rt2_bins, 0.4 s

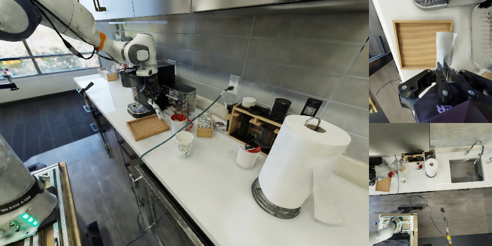R 612 170 179, 0 0 -100, 99 -13 0, 9. Camera 248 -578 551, 53 65 -54, 78 -62 1

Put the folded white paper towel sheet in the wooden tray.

0 96 136 114 127 128 129 254
